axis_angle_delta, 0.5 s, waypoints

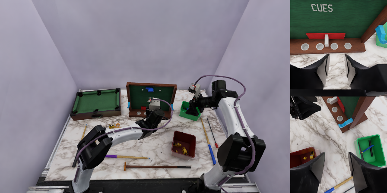R 383 -278 223, 43 66 -62, 84 -55 0, 57. L 417 -81 131, 93 -15 -34, -13 -99 9, 33. Camera -96 -5 840, 68 -2 -73, -2 -100 1

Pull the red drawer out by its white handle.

right position: 0.0 0.0 0.0; rotation: -0.18 -0.98 0.03 0.1; gripper: 5.8
left position: 2.3 2.1 -4.3; rotation: 0.93 -0.11 0.34 5.4; gripper: 3.3
